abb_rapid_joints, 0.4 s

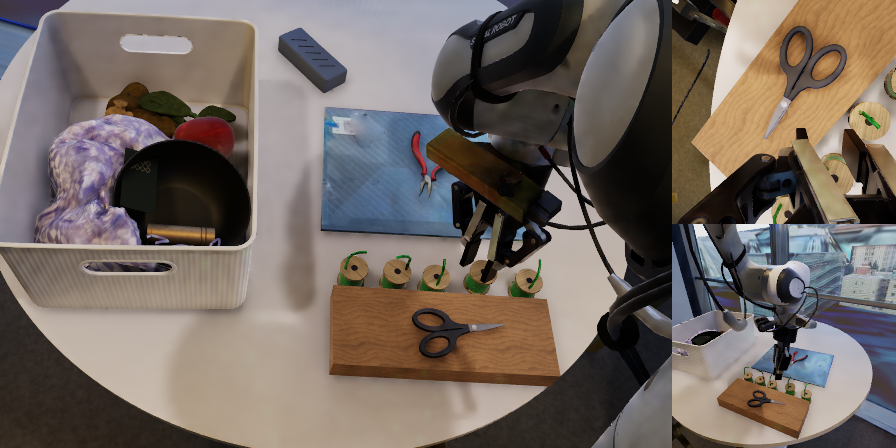R joints -14 15 5 -129 -2 124 44, 433 -71 109, -36 6 -93, 73 64 -24, 28. Camera -26 190 847, 56 -9 -83, 3 -99 13
MoveAbsJ [-14.1,15.1,4.8,-129.0,-2.4,123.6,43.6], vmax, fine, tool0;
g_MoveTo 27.8;

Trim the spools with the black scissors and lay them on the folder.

MoveAbsJ [-11.6,-1.8,5.2,-154.5,-0.9,148.6,66.7], vmax, fine, tool0;
g_MoveTo 27.5;
